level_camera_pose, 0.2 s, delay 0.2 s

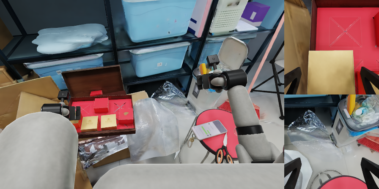R 326 454 537, 11 65 75, 98 -19 2, 89. L -385 603 444, -16 81 57, 99 9 14, 89. Base. Camera 697, 0 72 70, 100 1 0
R581614384511565575598481502089 L404651361484581557599509514089 B500500500

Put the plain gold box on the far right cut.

L403651361484581557599509515090
